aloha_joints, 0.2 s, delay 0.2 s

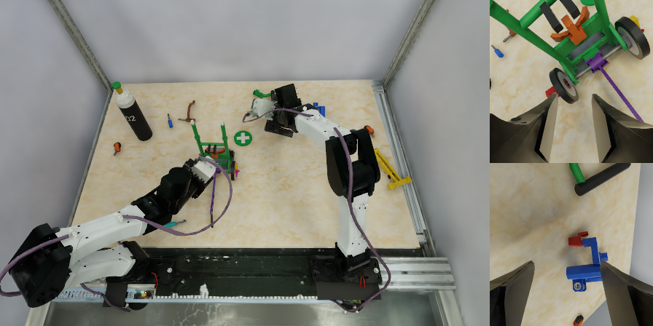R joints 22 118 88 -19 5 -61, 515 -163 83, 63 15 -76, 77 -25 59, 75. L joints -44 62 24 12 -21 16, 279 135 112, 84 -33 -43, -50 -77 -40, 39. Camera -158 -46 946, 49 4 -87, 1 -100 -4
[-0.770, 1.085, 0.414, 0.201, -0.361, 0.286, 0.45, 0.381, 2.057, 1.533, -0.336, 0.094, -1.062, 0.85]

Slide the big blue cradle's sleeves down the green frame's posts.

[-0.770, 1.085, 0.414, 0.201, -0.361, 0.286, 0.45, 0.378, 2.027, 1.457, -0.283, 0.254, -1.287, 0.85]
